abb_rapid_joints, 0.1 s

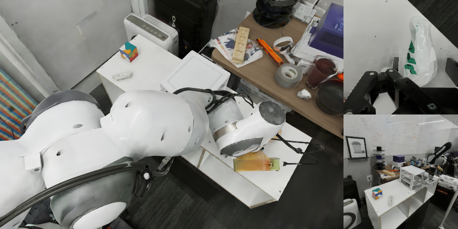R joints -15 50 -10 -88 12 137 -73, 639 -269 13, -2 2 -100, -67 74 3, 70. Camera 295 -266 848, 34 31 -89, 66 -75 -1
MoveAbsJ [-14.7,50.0,-10.0,-88.2,11.7,136.7,-72.8], vmax, fine, tool0;
g_MoveTo 70.3;

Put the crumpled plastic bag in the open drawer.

MoveAbsJ [-14.3,50.2,-10.2,-88.5,11.5,137.9,-71.7], vmax, fine, tool0;
g_MoveTo 70.1;
